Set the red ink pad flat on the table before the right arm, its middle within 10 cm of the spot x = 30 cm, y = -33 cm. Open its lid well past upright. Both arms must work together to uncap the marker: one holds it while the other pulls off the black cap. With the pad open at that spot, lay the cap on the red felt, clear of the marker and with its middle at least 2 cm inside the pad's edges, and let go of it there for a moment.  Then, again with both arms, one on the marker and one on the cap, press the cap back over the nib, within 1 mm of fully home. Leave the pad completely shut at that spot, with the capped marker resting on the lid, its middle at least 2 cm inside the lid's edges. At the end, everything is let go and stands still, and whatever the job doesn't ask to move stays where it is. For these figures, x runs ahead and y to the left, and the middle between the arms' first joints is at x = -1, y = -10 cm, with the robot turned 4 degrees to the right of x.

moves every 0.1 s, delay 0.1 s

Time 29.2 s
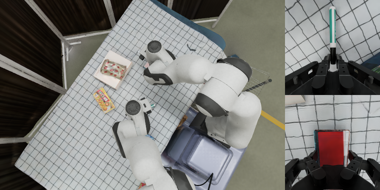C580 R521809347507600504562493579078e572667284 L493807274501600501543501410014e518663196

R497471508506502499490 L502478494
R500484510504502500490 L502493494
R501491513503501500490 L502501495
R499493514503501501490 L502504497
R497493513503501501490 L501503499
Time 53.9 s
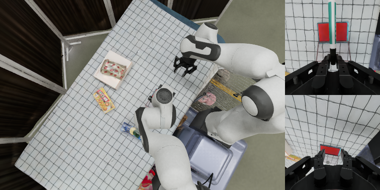C580 R557788333469584456590510457042e607652279 L526792287498600501585502448014e532658193

R493539503492506494500 L540524568
R485532493494503498500 L531521557
R482522495497502500500 L520516542
R484515499 L514511531
R486509503500502502500 L509505521
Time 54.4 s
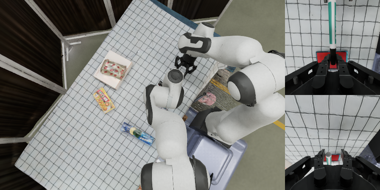C580 R559799333473582450587498450042e600657290 L539800308500600500585500448014e529670210

R488507505500503502500 L507502514
R489506505500503502500 L505500509
R489506504500503502500 L503499506
R489506504499503502500 L503499505
R489506503499502502500 L503499504
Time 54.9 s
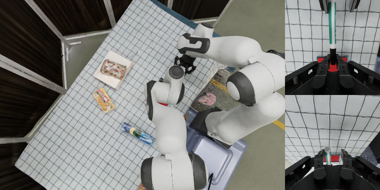C580 R558799334472583451586499449042e599657290 L541801311500600499585499448014e529673214

R492507503 L503499504
R495506503 L504500503
R498505503 L504500502
R500503503 L503500502
R501500502
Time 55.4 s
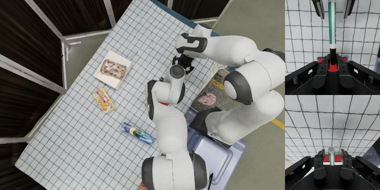C580 R555801334471582450585499448042e597658292 L541801312500600500585500448014e529673214

R502498501
R501498500
R501498499
R500498498
R500498498
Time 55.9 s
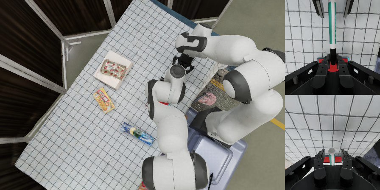C580 R555802335471582451586499448042e597659292 L541801313500600500585500448014e530673214

R500498498
R500498498
R500498498
R500498498
R500498498 L501502499
R500498498 L501503499
R500498498 L502505498
R500498498 L502506498
R500498498 L502504499
R500498498 L502503499
R501498498
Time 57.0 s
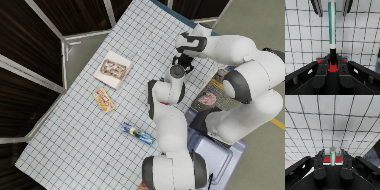C580 R555801335471582451586500448042e597659292 L541802312500600499585500448014e530674215

R501498498
R501499499500501500460
R500499500500501500460
R500500500500501500460
R501500501500500500476
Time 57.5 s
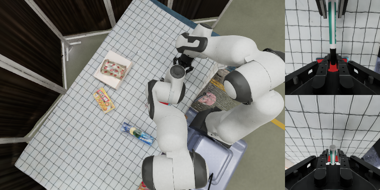C580 R555801334470582451586500448019e597658291 L542802312500600499585500447014e530674215

R501501501500500500486
R500501501500500500485
R500501500500500500485 L499500499
L498500497
L496499494
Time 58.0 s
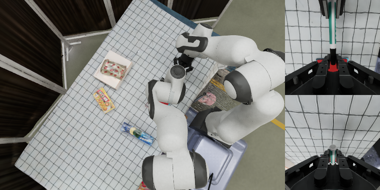C580 R555801334470582451585500448015e597658291 L542802312500600500585500447014e530674215

L494498492
L492497488
L490496484
L486496479
L483495475
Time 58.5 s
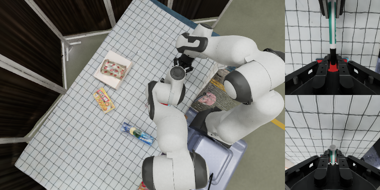C580 R556801334470582451585500448015e597658291 L542803312500600501585500447014e530674215

R500500503 L480494471
R502500505 L477494466
R503500505 L476495464
R503500505 L478496466
R502500503 L481503470
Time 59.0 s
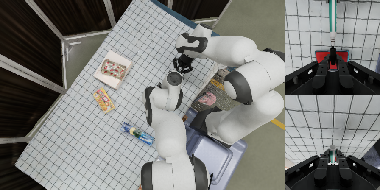C580 R555801334470582451585500448015e597658291 L537803304499600501586501449014e529670211

L484509474
L488516480
L491520484499503499490
L494522490499503499490
L496524495499503499490
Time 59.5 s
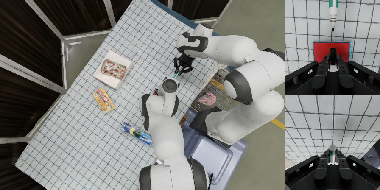C580 R555801334470582451585500447015e597658292 L533808297499600500587501450014e528669209

L497522498499503499490
L497519500
L498513501
L498508502
L498504503
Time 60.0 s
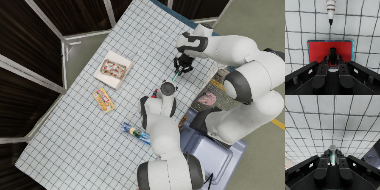C580 R555801335469582451585500447015e597658292 L533815296501600500586500449014e526672212

L497502504
L497502504
L497502504
L497502504
L497502504
L498502503500502501527
L498502503499502500527
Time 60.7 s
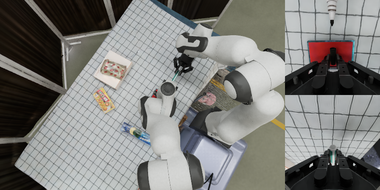C580 R555801334470582451586500448015e597658291 L532815296500600500586500449014e526673212

L499502501499502500527
L499501501499501500517
L500500499499500500505
hold
L500499498
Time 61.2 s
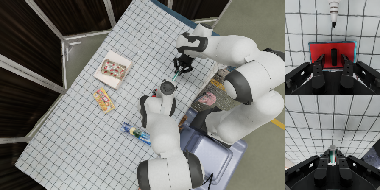C580 R555801334470582451586500448015e597658291 L532816297500600500585500448041e526673213

L500499498
L500499498
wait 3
L502499501
L503498502
L503498502
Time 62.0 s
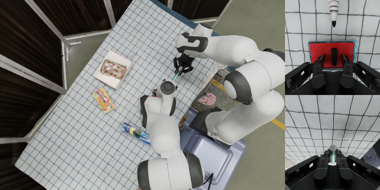C580 R555801334470582451586500448015e597658292 L532816297500600500585500448041e526673213

L503498503
L502498503
L501499502
L501499502
L501499502
L501499502
L501499501
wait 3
L501499500500499499460
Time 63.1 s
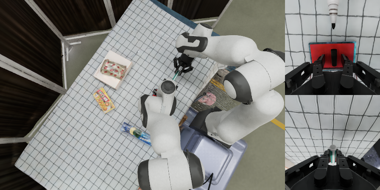C580 R555801334470582451585500448015e597658292 L532815297499600499585500447041e526673213

L501498500500499499460
L501498500500500499461
L501499500500500500476
L501499499500500500486
L501499499500500500485
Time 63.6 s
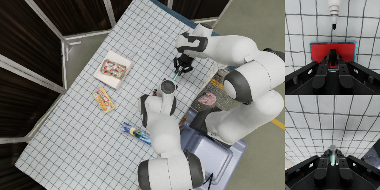C580 R555801334470582451585500448015e597658292 L532815298500600500585500448014e526673213

L501499499500500500485
L501499499
L501497499
L501495499
L501488499
L501482500
L502475503
L503470505
L504470507
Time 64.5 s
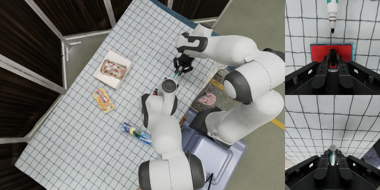C580 R555801334470582451585500448015e597658292 L533813298500600500586500448014e527672213

L505472509
L506478510
L506484511
L505490510
L505493508
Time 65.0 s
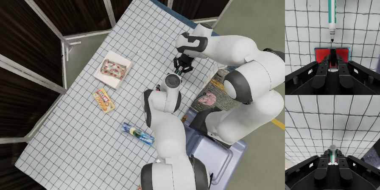C580 R555801334470582451585500448015e597658292 L536804303500600500586500448014e529670210

L503496506
L502499505
L501500504
L501501504
L501501504
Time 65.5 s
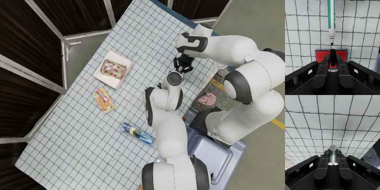C580 R555801334470582451585500448015e597658292 L538802305499600500585501448014e530670210

L501502504
L501502504
L501501504
L501501503
L501500503
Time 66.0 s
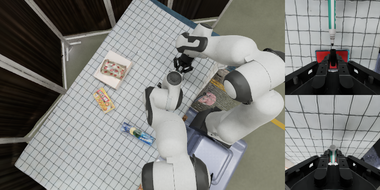C580 R555801334470582451585500448015e597658292 L538803305500600500585500448014e529670211

hold
hold
hold
L498500498
L498500498
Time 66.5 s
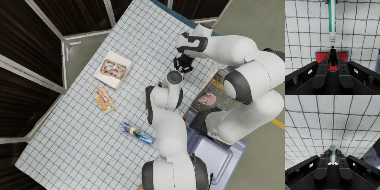C580 R555801334470582451586500448015e597658292 L538803306500600500585500448014e529671212

L498500498
L498500498
L498500498
L498500498
L499500499
L500500500
L501500501
L502500503
L503500505
L505500507
L507500510
L509500513
L511500516
L512500518
L513500520
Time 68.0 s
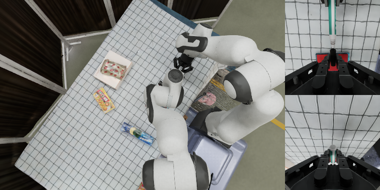C580 R555801334470582451585500448015e597658292 L539803308500600499585500448014e530672213

L514501521
L514501522
L515502523
L514502521
R499500498 L514502522
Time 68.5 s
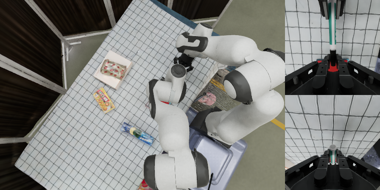C580 R556801335470582452585500448015e597658292 L543802313499600499585500447014e531675216

R498500496 L513502519
R497499495 L511502517
R496499494 L511502515503499499490
R496499494 L511502515503499499490
R496499494 L507502510503499499490
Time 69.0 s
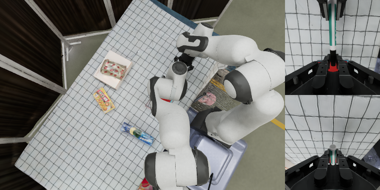C580 R556801336470583452585500447015e597658292 L543802315499600497585499447014e532676217

R496499494 L504502504503499499490
R497499494 L501502500503499499490
R497499494 L498502495503499499490
R497499494 L498501495503499499490
R498499496 L499501496503499499490
R500498497 L500501498504499499490
R501498499 L501501500504499499490
R501498500 L501501500504500499490
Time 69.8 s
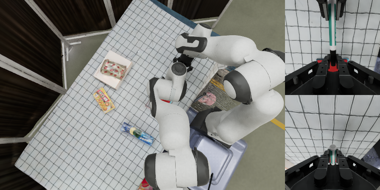C580 R555801334471582451586500449015e597658292 L542802313499600496585499448014e532675216

R501498500 L501502501504500498490
L501501501504500499490
hold
hold
hold
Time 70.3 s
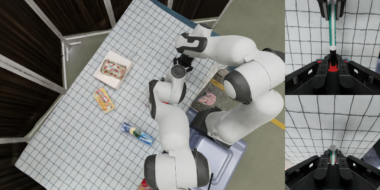C580 R555801334471582451586500448015e597658292 L542803313499600499586500448014e531675216

L500499502
L500499502
L500499502
L500499502
L500499502
L500499502500500500527
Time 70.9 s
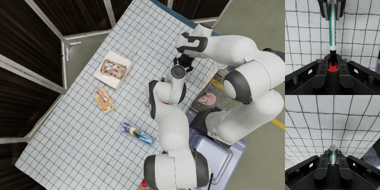C580 R556801334470582450586500448015e597658292 L543803313500600500586500448014e531674216

L500499501500500500527
L500499501500500500527
R500501503 L499500499499500500517
R502502505 L492490490499500500506
R503502506 L486480481501500499500
